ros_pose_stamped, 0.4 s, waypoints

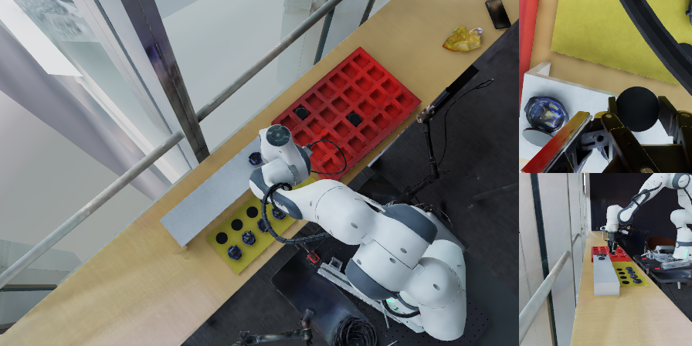R 601 53 121, 0 0 -100, -28 96 0, 44. Camera 341 362 1466, 20 -19 -96, -67 -74 1
pose: {position: {x: 0.6010, y: 0.0531, z: 0.1207}, orientation: {x: -0.143, y: 0.990, z: 0.000, w: 0.002}}
gripper: {position: 0.0437}

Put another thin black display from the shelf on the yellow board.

pose: {position: {x: 0.5488, y: 0.0515, z: 0.0760}, orientation: {x: -0.137, y: 0.991, z: -0.003, w: -0.001}}
gripper: {position: 0.0031}
